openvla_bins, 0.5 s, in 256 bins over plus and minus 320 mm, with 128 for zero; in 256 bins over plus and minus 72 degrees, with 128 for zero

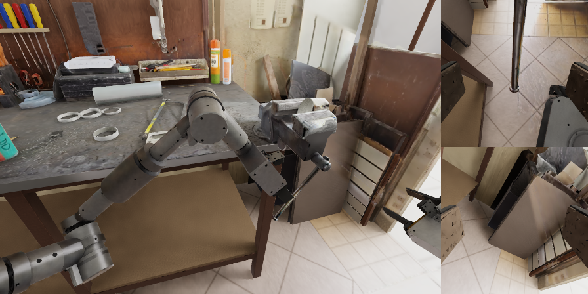R 512 158 598, -20 -23 95, 78 -62 2, 78. L 143 96 527, 59 58 56, 28 50 -82, 78. Base. Head 0 31. Camera 342, 0 -85 -53

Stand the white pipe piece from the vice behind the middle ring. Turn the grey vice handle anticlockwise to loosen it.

133 97 125 147 120 97 254 128 128 128 128 128 128 255 128 128 128 128 128
